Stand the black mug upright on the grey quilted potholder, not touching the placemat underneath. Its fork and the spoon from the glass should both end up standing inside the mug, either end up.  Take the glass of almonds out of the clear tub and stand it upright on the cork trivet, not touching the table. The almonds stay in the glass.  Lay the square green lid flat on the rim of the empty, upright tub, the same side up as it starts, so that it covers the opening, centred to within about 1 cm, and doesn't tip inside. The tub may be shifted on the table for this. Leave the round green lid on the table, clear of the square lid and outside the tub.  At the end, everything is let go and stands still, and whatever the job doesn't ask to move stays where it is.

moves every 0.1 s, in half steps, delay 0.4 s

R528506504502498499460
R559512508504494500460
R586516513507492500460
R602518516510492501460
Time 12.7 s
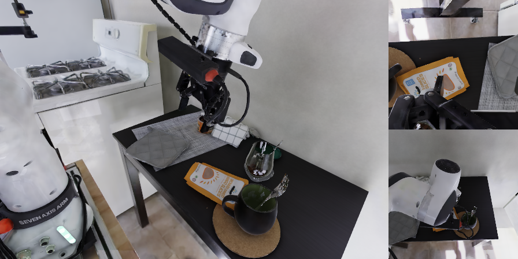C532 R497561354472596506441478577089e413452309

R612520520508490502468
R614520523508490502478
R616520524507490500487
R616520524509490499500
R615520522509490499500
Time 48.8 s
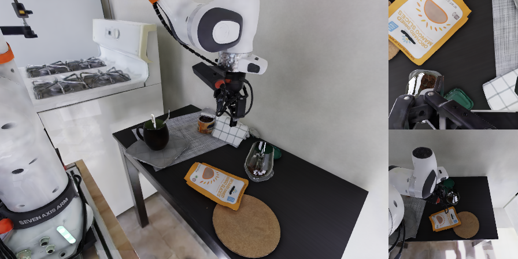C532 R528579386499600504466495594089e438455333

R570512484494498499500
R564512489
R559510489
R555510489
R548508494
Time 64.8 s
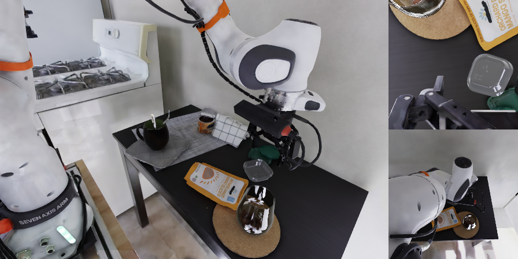C532 R554594361501600501447499585089e456464337

R556550590498490501500
R556550590499490503500
R556552590499490503500
R553554585497492502500
R550556577497494502500
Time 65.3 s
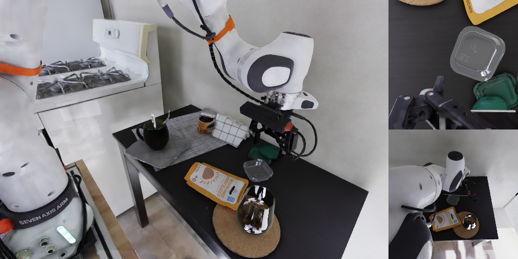C532 R561601376501600501441500580089e465472345

R544554567
R539548558
R534540547
R530532540
R524528535
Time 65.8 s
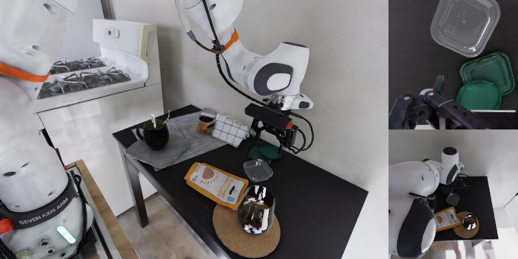C532 R568609390500600501436499577089e472482351

R519524531
R518524529
R515524528
R514524527
R513522525
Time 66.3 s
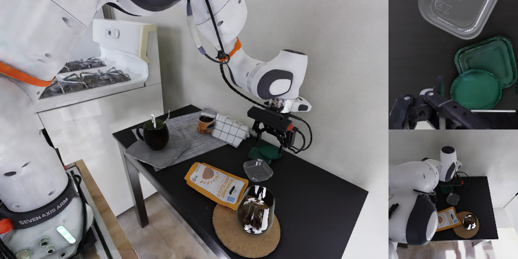C532 R571614396500600501435499576089e476489355

R511518521
R511514517
R508512514
R506510513
R505510511
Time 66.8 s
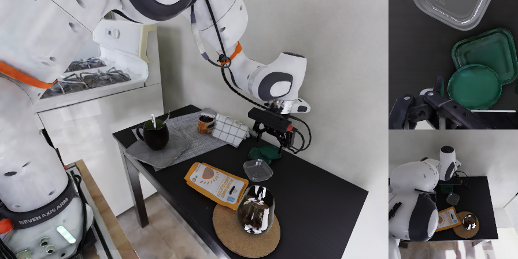C532 R573616398500600501435499576089e477492356

R505510511
R506510510
R504508507
R504506502
R503502498
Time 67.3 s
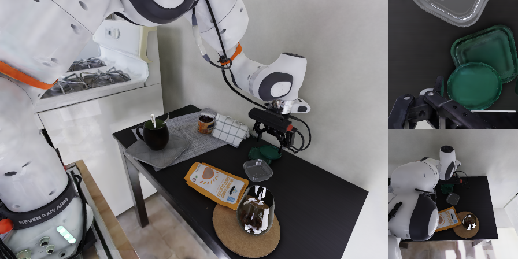C532 R573616399500600501436499577089e477493357

R502498496
R501496494
R500496496
hold
hold
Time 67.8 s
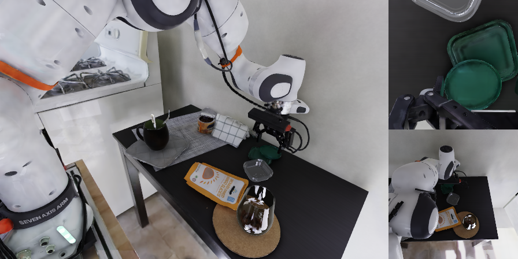C532 R574618401499600500437500577089e478495358

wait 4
R497514499
R498526501
R498536501
R501536502
R505534504
R509530506
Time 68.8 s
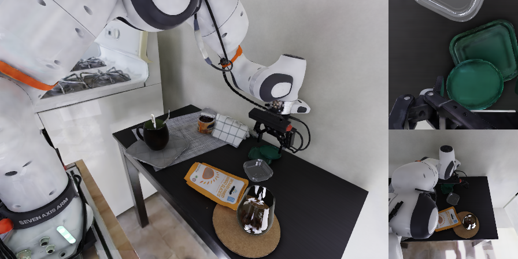C532 R574618400499600500437500577089e478495358

R513526509
R514526510504498495500
R515528512504498495500
R515528512504498495500
R515524512504498495500
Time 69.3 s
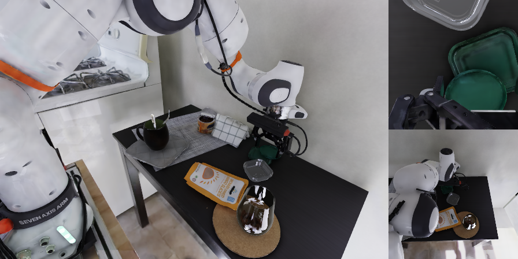C532 R572623399498600498437500577089e479497358

R515518512504498495500
R515512512504500495500
R515510512505500497500
R515508512505500497500
R511508510
